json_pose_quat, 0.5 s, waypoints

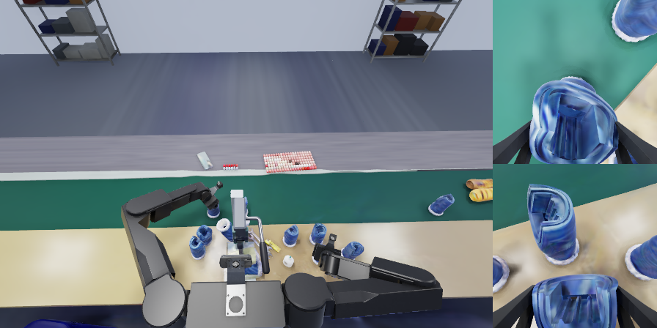R 264 -411 142, 66 -27 -71, -36 -93 1, 67. L 536 146 125, 16 -20 -97, -78 -62 0, 68. Camera -115 -26 1227, 64 -2 -77, -3 -100 0
{"right": {"position": [0.264, -0.411, 0.142], "rotation": [0.076, 0.908, -0.169, 0.376], "gripper": 0.067}, "left": {"position": [0.536, 0.146, 0.125], "rotation": [0.058, 0.893, -0.431, 0.116], "gripper": 0.068}}

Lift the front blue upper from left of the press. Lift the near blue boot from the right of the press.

{"right": {"position": [0.274, -0.395, 0.294], "rotation": [0.003, 0.918, -0.005, 0.397], "gripper": 0.026}, "left": {"gripper": 0.028}}
